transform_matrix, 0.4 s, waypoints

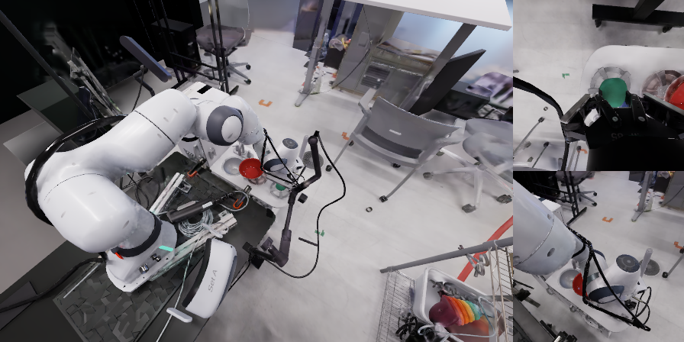R 604 -163 86, -2 -3 -100, -14 99 -2, 48. Camera 73 -372 1035, 45 33 -83, 60 -80 1
matrix: -0.990 -0.142 -0.019 0.604 -0.141 0.990 -0.026 -0.163 0.023 -0.023 -0.999 0.086; gripper: 0.048

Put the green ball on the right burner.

matrix: -0.986 -0.169 -0.003 0.619 -0.169 0.986 -0.003 -0.157 0.004 -0.003 -1.000 0.064; gripper: 0.008
